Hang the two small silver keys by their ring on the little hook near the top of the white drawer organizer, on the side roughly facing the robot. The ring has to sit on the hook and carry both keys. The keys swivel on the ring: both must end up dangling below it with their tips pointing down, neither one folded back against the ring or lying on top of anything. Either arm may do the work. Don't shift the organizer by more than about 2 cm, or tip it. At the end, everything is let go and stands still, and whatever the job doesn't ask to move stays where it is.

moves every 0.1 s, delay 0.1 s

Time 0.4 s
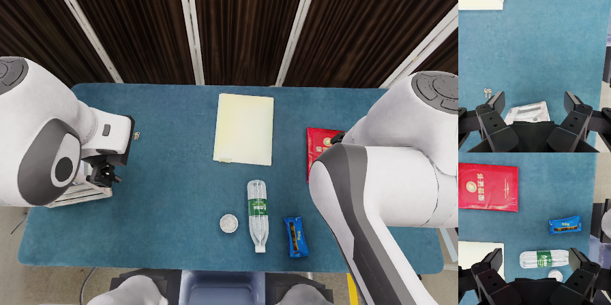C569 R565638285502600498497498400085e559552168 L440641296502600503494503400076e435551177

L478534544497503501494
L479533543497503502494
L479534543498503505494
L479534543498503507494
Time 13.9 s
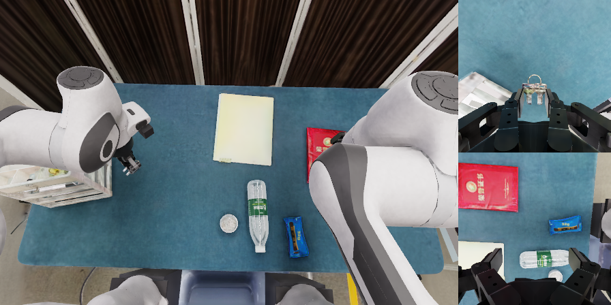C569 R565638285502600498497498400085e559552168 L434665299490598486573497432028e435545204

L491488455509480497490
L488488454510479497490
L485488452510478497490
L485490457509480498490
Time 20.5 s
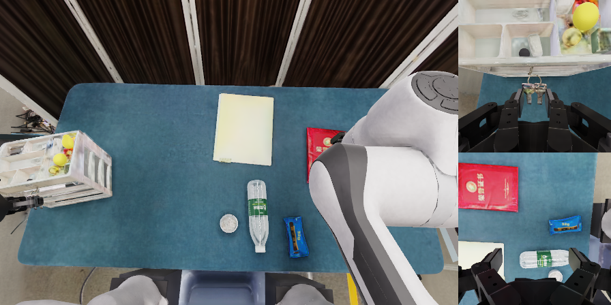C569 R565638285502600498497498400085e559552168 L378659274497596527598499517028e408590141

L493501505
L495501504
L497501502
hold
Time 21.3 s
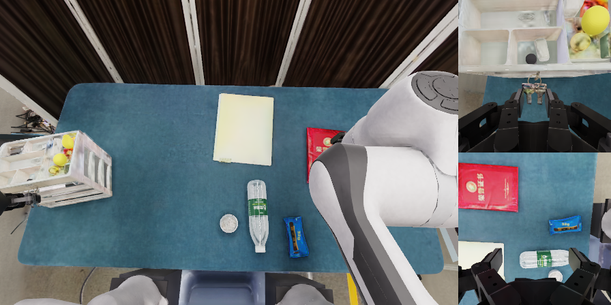C569 R565638285502600498497498400085e559552168 L375660275495597525598501518028e406585144

L502499499
L502499499
L502499499
L502499499
L502499499
L503500499
L504502500
L505505500
L505507501
L504509501
L503510501
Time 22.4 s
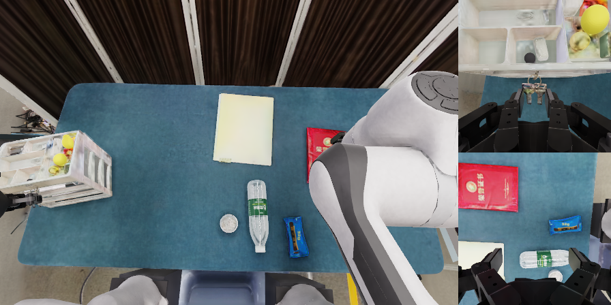C569 R565638285502600498497498400085e559552168 L376661275496597525598500518028e406585144

L501508501
L500506500e496503500
L499504500e496503500
L499502501
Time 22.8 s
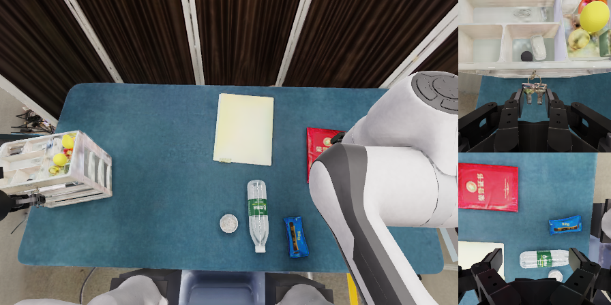C569 R565638285502600498497498400085e559552168 L377662275497597526598498518028e406586144

L499502501
L500502501
L500502501
L501502501
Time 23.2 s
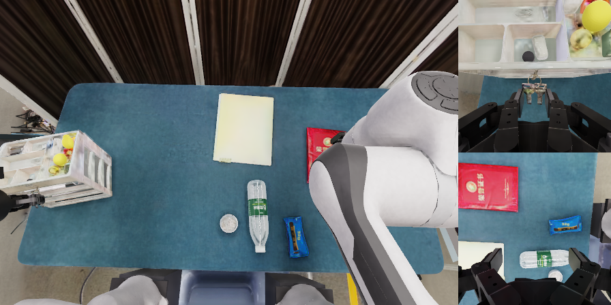C569 R565638285502600498497498400085e559552168 L376662275495596526598500518028e406586144

hold
hold
hold
hold
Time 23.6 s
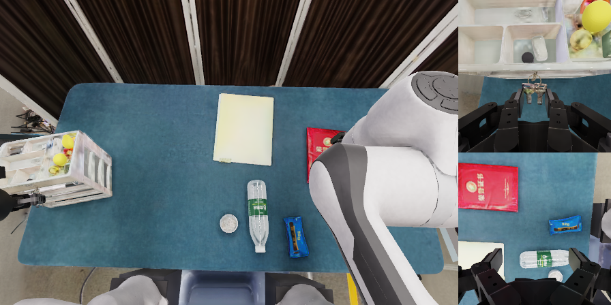C569 R565638285502600498497498400085e559552168 L376663276495596526598500518028e405586144

hold
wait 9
L500500499499500500527
L500500499499500500527
L500500499499500500527
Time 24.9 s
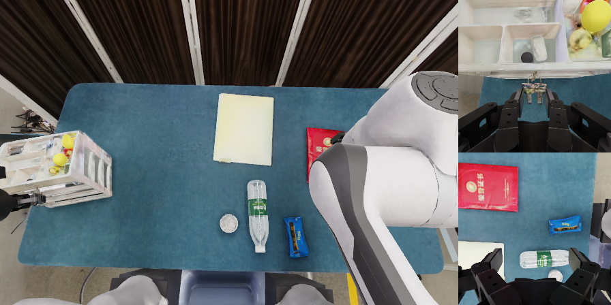C569 R565638285502600498497498400085e559552168 L377663276495597526598500518032e405587144

L500499500500500500520
L498497502501499500507
L498497502
L498497501
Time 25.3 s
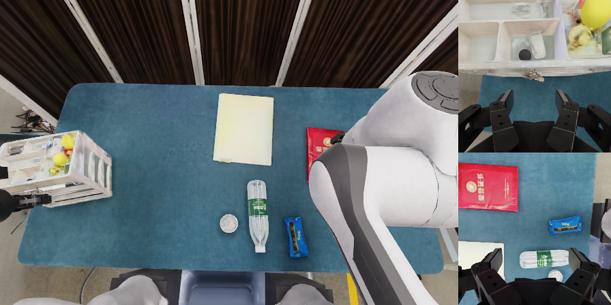C569 R565638285502600498497498400085e559552168 L377663275496597524598500518055e405587144

L498497501
L498497501
L498497501
L498497501
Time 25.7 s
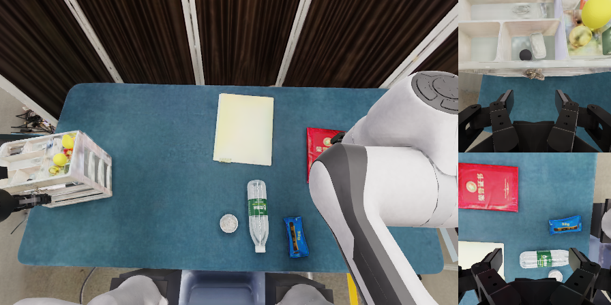C569 R565638285502600498497498400085e559552168 L377663275496597524598500518055e405587144

L499498501
L502497488
L504496476
L505497476
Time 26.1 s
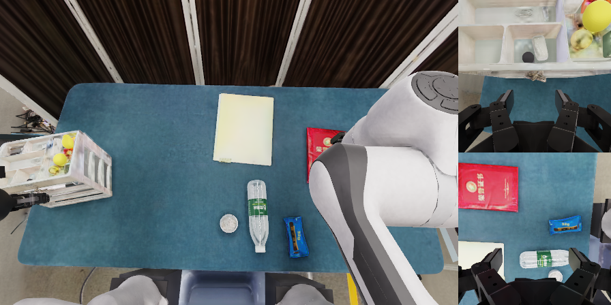C569 R565638285502600498497498400085e559552168 L376662275495597525598501519055e406587143

L509492470
L512488468500503499500
L513480467500504499500
L513475467501504499500
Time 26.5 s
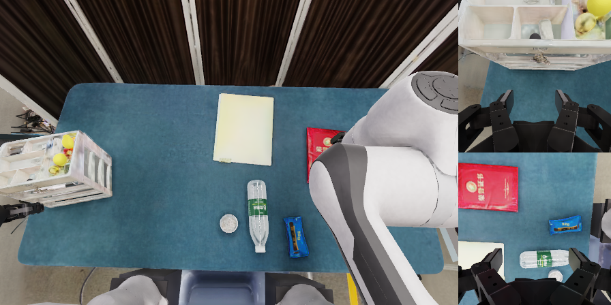C569 R565638285502600498497498400085e559552168 L376659268494597525598501521055e415591138

L512481476501504499500
L510490485501504499500
L510499493500504499500
L510503497499504499500
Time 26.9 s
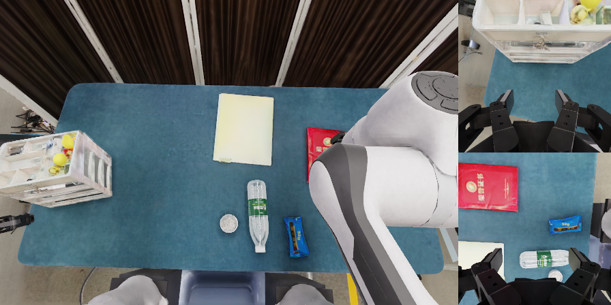C569 R565638285502600498497498400085e559552168 L377653262493596527598501521055e423598133

L509505497498504499500
L508504497498504499500
L506503497499503499500
L503501498
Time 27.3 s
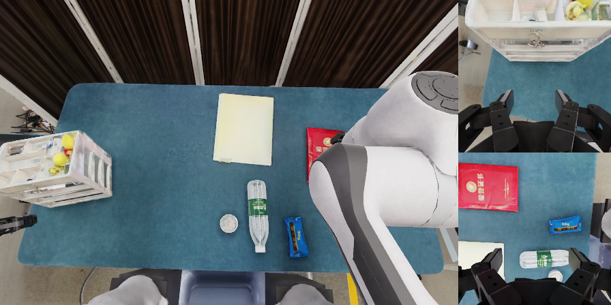C569 R565638285502600498497498400085e559552168 L378654261494596526598500520055e423599132

hold
hold
hold
hold
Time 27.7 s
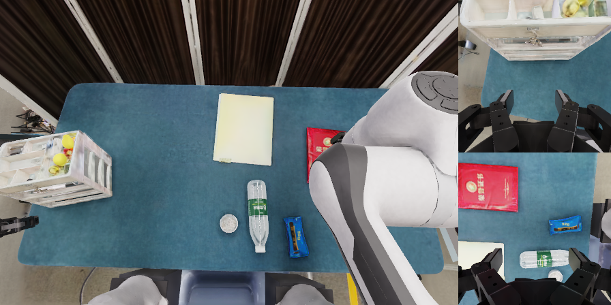C569 R565638285502600498497498400085e559552168 L379654261495597526598500518055e423600132

hold
hold
hold
hold
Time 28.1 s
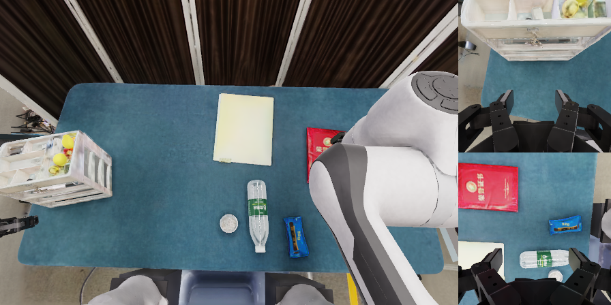C569 R565638285502600498497498400085e559552168 L379654261495596526598500518055e423600132

hold
hold
hold
hold
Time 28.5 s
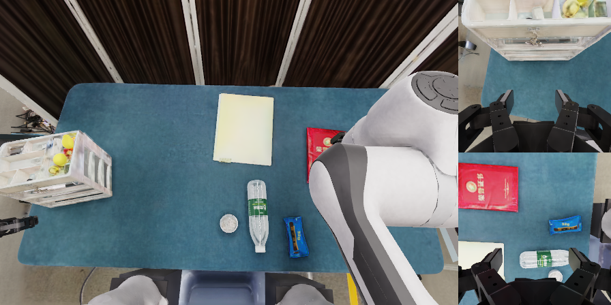C569 R565638285502600498497498400085e559552168 L379654261495596526598500518055e424600132

hold
hold
hold
hold
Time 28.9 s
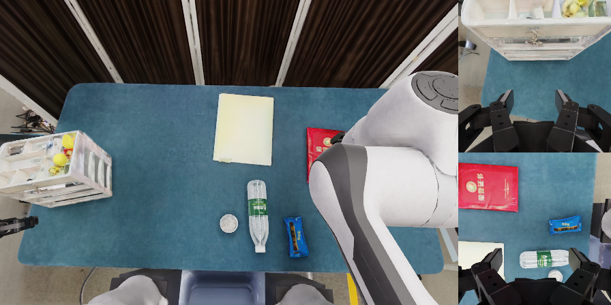C569 R565638285502600498497498400085e559552168 L379654261495596526598500518055e424600132

hold
hold
hold
hold
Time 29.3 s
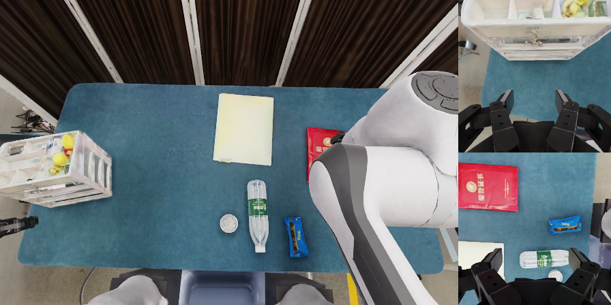C569 R565638285502600498497498400085e559552168 L379654261495596526598500518055e424600132

done
